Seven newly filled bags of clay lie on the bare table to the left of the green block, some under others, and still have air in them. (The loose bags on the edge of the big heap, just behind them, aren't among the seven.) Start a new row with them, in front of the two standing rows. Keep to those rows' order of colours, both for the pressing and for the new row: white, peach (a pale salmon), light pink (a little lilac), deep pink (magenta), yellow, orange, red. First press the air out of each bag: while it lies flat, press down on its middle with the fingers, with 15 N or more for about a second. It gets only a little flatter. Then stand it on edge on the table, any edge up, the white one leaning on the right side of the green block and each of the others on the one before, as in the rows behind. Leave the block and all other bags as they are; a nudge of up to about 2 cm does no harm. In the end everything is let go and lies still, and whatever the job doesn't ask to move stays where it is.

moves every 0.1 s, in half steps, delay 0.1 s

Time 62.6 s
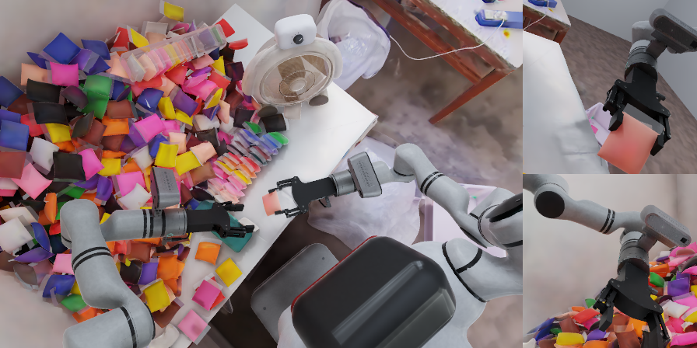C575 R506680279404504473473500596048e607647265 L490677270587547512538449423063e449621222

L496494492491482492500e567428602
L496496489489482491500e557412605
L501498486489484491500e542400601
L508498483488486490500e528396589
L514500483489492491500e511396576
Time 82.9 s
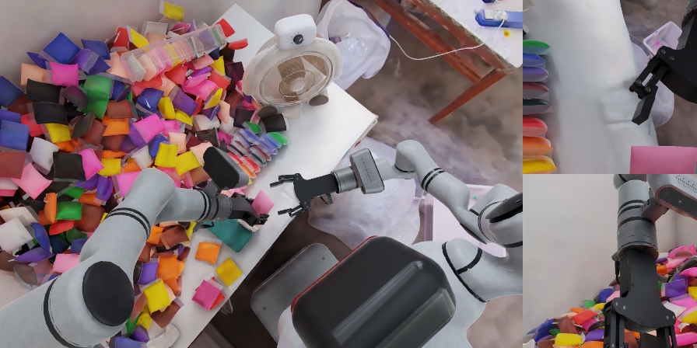C575 R507680281404503473473500596063e607647266 L498685277552585511557474422048e457573237

L514502514525528497490e493512499
L514500511525528497490e493510499
L512500507524526496490
L511500506525528497490
L506502505521520499490
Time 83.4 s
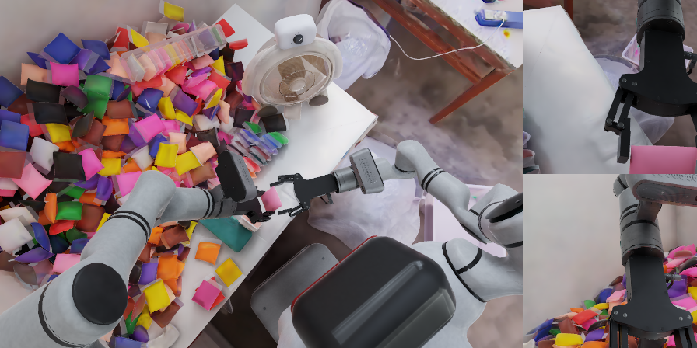C575 R507680281404503473473500596063e607647266 L502685280557581515536492407048e455576236

L505500504516514500490
L506500502508508499490
L505500504
L503500503e514496508
L504500501e515494510
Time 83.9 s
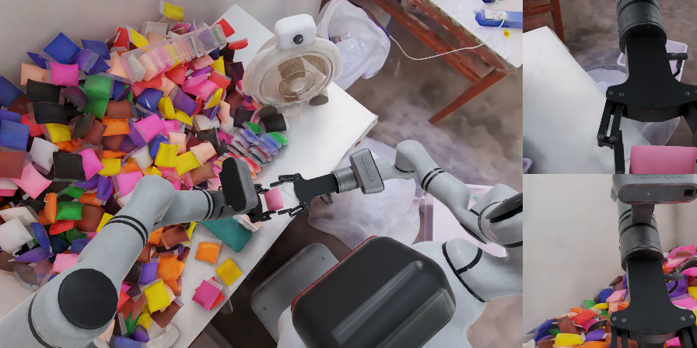C575 R507680281404503473473500596063e607647266 L503685281559579517527501404048e453578235

L509498502
L509498502
hold
hold
hold
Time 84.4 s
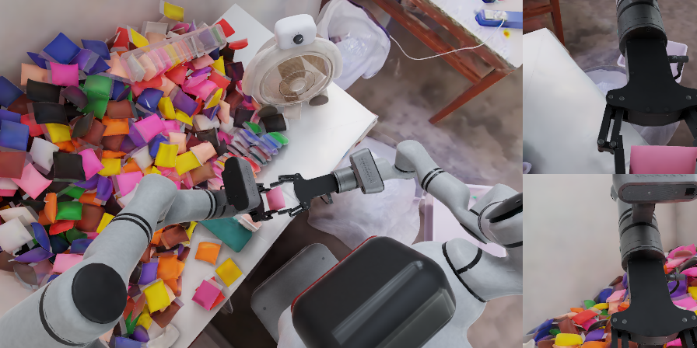C575 R507679281404503473473500596063e607647266 L504685281559579517527501404048e455577236

hold
R501500498
R503498500
R504498501
R506500502
R503502503501502498465
R500502500501502498465
R500502500500500500475
R500502500500500500481
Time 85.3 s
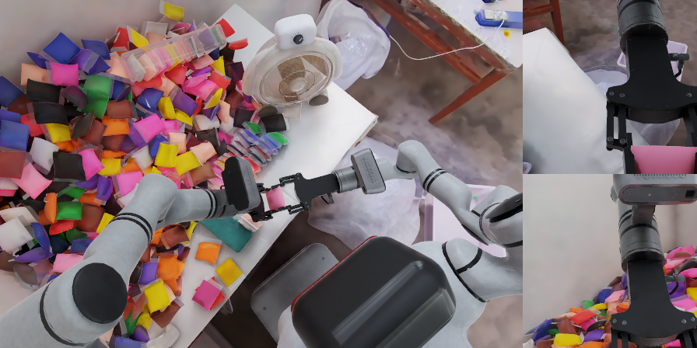C575 R507679282404503473473500596048e607647266 L504685281559579517527501404048e455577236

R498502499500500500481
R498502499501500498481
hold
hold
hold
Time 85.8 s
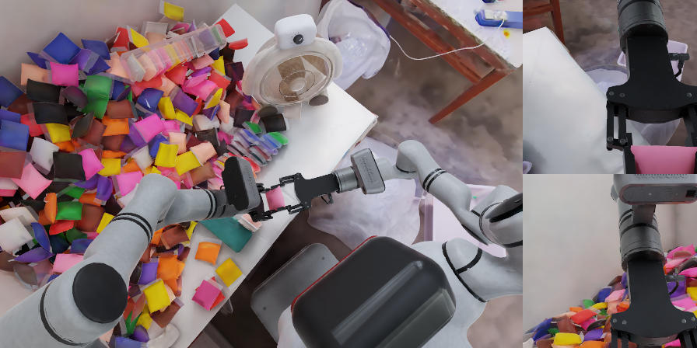C575 R507679282404504473473500596048e607647266 L504685281559579517527501404048e455577236

hold
L501500498498500499516
L500500500498500499516
L498498499500500500514
L495498496
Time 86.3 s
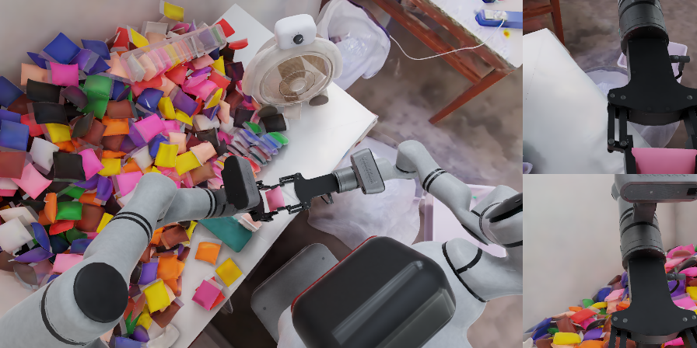C575 R507679282404504473473500596048e607647266 L504685281560579517527500404062e454577236

L482490488
L469486481
L456490462493496505500
L450494447487492510500
L461494459490492510500
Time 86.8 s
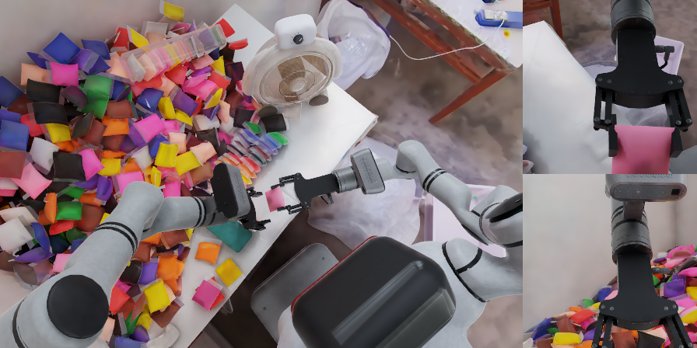C575 R507679282404504473473499596048e607647266 L497683273557581515530496405063e452573233

L465496461494494508500
L460502447491494508500
L455506438490492510500
L470502463495494506500
L472502462495496506500
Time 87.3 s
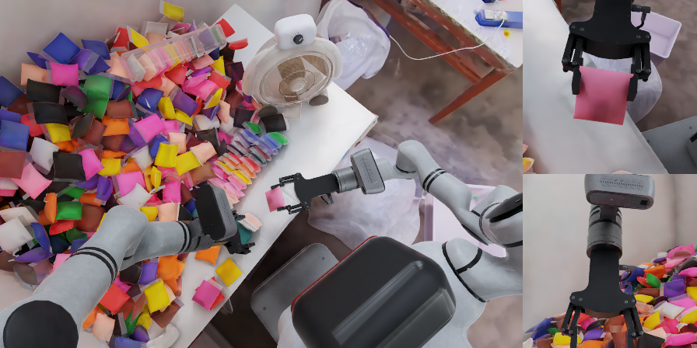C575 R507679282404504473473499596048e607647266 L489683261551585512536492407063e450566228

L465506448491494508500e500480490
L459510436490492510500e502480488
L475504464495494506500
L475506462495494506460
L466508450492494509460
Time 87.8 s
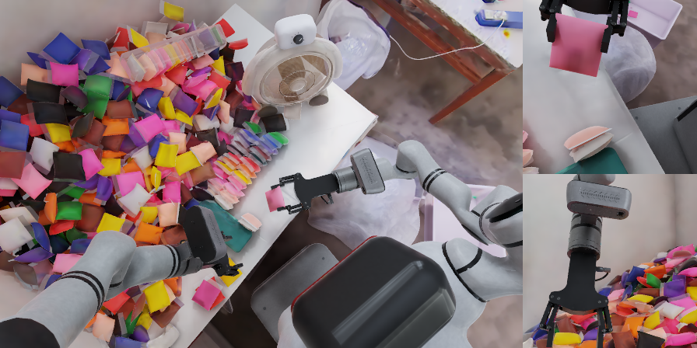C575 R507679282404504473473499596048e607647266 L481685250545589509541488410052e449562225

L461512437490492510460
L473506463493496505466
L473508460492494507478
L467512445491490511493
L472510455492492509500
